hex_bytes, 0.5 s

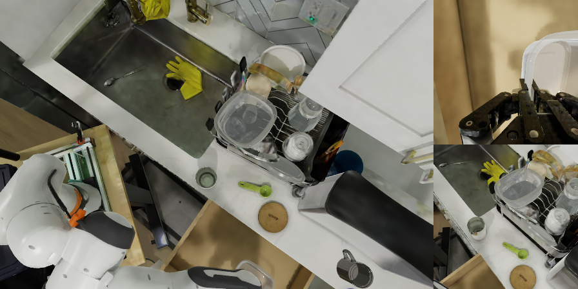R 98 1076 -299, 3 99 11, 59 -11 80, 9. Camera 1171, 0 97 23, 100 0 0

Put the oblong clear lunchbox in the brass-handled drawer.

7FB8037FE800800800FF2
